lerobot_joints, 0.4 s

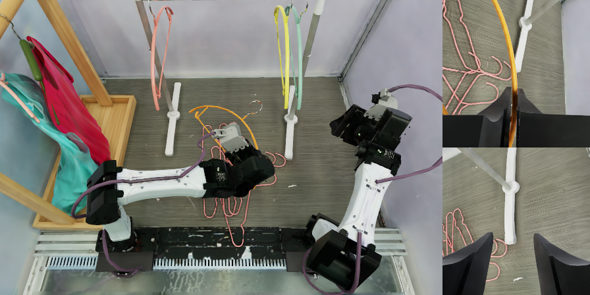R joints -31 55 55 -31 -28 7, 291 -377 258, 88 2 -47, -16 -93 -34, 49. L joints -78 99 81 -24 -55 -75, 216 -116 232, 89 -25 -39, 3 -81 59, 6. Camera -169 -21 941, 49 1 -87, 0 -100 -1
{"right_j1.pos": -30.7, "right_j2.pos": 55.5, "right_j3.pos": 54.6, "right_j4.pos": -30.6, "right_j5.pos": -28.1, "right_j6.pos": 7.0, "right_grip.pos": 56, "left_j1.pos": -78.2, "left_j2.pos": 98.9, "left_j3.pos": 81.2, "left_j4.pos": -23.6, "left_j5.pos": -54.6, "left_j6.pos": -75.2, "left_grip.pos": 7}

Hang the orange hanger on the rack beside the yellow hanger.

{"right_j1.pos": -30.7, "right_j2.pos": 55.5, "right_j3.pos": 54.6, "right_j4.pos": -30.6, "right_j5.pos": -28.1, "right_j6.pos": 7.0, "right_grip.pos": 58, "left_j1.pos": -75.6, "left_j2.pos": 89.1, "left_j3.pos": 66.4, "left_j4.pos": 13.9, "left_j5.pos": -46.6, "left_j6.pos": -62.9, "left_grip.pos": 0}
